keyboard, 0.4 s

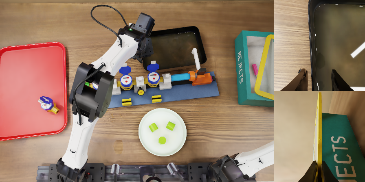R 596 821 363, -34 9 94, 14 99 -5, 6. L 26 867 456, 16 94 29, 97 -21 14, 28. Camera 906, 0 95 31, 100 0 0

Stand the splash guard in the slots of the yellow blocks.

R> a5 r48 s2 i1 q1 l2 x6 L> a2 r38 s5 i1 l1
